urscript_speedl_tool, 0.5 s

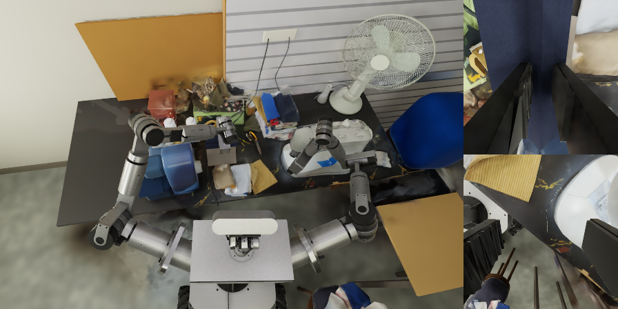R 317 1014 498, -7 99 15, 63 -8 78, 72. L -20 1010 609, -4 96 27, 13 27 -95, 17. Camera 1233, 2 88 48, 100 -2 0

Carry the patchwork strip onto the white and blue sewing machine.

speedl(in_tool([0.045, -0.018, 0.005, 0.01, 0.05, -0.02]), a=5) # right
rq_move(1) # right
speedl(in_tool([-0.003, -0.015, -0.056, 0.06, -0.01, 0.00]), a=5) # left
rq_move(255) # left
